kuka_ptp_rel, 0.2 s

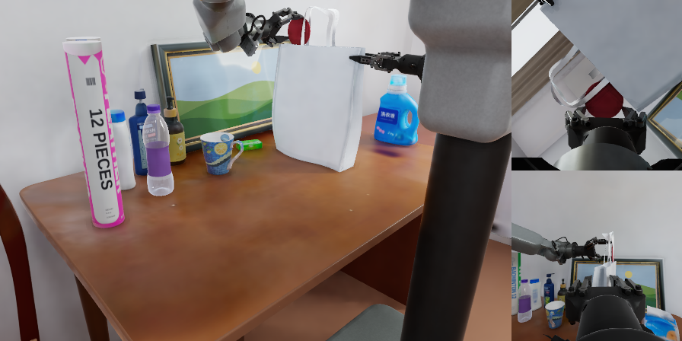R joints 67 -71 -149 136 11 11 -3, 379 -151 321, 95 30 7, 30 -95 2, 41. L joints -23 -66 77 -62 57 -15 -50, 602 -141 389, 4 -100 0, 67 3 -74, 83. Camera -287 788 446, 70 -61 -38, -66 -75 0

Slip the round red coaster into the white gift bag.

R: GRIP(40.3)
L: PTP_REL {A1 0.00, A2 -0.01, A3 -0.01, A4 0.09, A5 0.03, A6 -0.01, A7 -0.04}
L: GRIP(42.3)
